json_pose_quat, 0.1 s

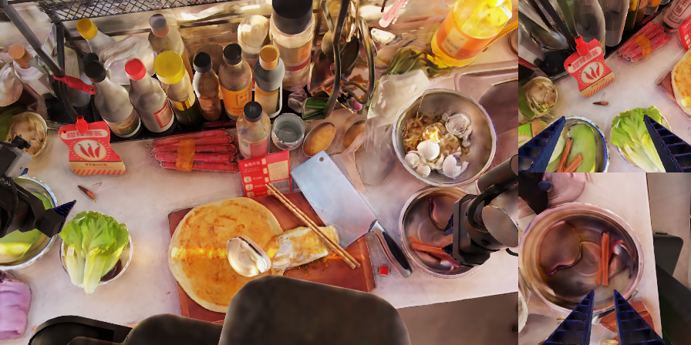R 290 -303 98, -8 0 -100, -99 -6 8, 27. L 242 417 199, 52 -22 -83, -38 -93 1, 103. Camera 137 27 1096, 21 4 -98, 18 -98 0
{"right": {"position": [0.290, -0.303, 0.098], "rotation": [0.030, 0.726, -0.686, -0.029], "gripper": 0.027}, "left": {"position": [0.242, 0.417, 0.199], "rotation": [0.060, 0.938, -0.182, 0.288], "gripper": 0.103}}

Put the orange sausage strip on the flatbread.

{"right": {"position": [0.290, -0.312, 0.097], "rotation": [0.029, 0.708, -0.705, -0.030], "gripper": 0.026}}
